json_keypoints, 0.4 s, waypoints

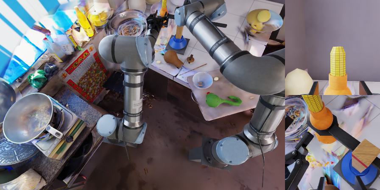R 720 16 336, 32 38 -87, 52 -84 -17, 46. L 766 141 321, 98 -15 10, -15 -99 -4, 60. Camera -108 3 973, 38 19 -91, 21 -97 -11
{"right": {"points": [681.9, -28.6, 439.9, 703.0, 44.2, 341.2, 737.5, -11.3, 329.9]}, "left": {"points": [648.3, 159.4, 308.6, 760.2, 101.3, 319.1, 772.3, 180.5, 322.0]}}

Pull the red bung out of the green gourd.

{"right": {"points": [661.3, -90.8, 388.0, 671.2, -26.7, 281.7, 683.0, -89.9, 265.4]}, "left": {"points": [646.1, 160.5, 321.0, 758.0, 102.6, 331.8, 770.1, 181.6, 334.6]}}
